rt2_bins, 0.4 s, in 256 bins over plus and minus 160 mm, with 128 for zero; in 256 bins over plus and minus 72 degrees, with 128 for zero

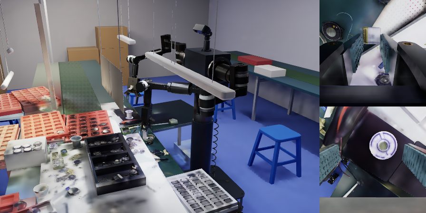R 420 -420 142, 17 14 -98, 61 -79 0, 82. L 472 122 108, 5 -6 -100, 59 81 -2, 24. Camera 942 1677 896, -32 -88 -34, -94 34 0

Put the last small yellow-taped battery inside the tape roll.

0 128 128 128 128 128 128 0 106 48 125 128 125 113 203
